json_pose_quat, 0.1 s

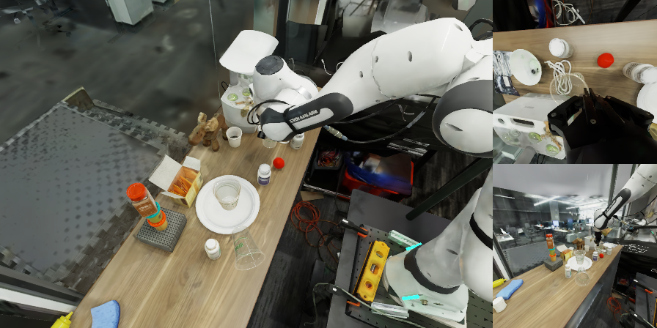R 576 -250 111, 2 -21 -98, 0 98 -21, 2. Camera 387 364 835, 23 -52 -82, -91 -41 0
{"arm": {"position": [0.576, -0.250, 0.111], "rotation": [0.010, -0.002, 0.994, -0.107], "gripper": 0.002}}

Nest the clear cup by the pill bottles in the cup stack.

{"arm": {"position": [0.568, -0.248, 0.117], "rotation": [0.002, -0.003, 0.995, -0.105]}}
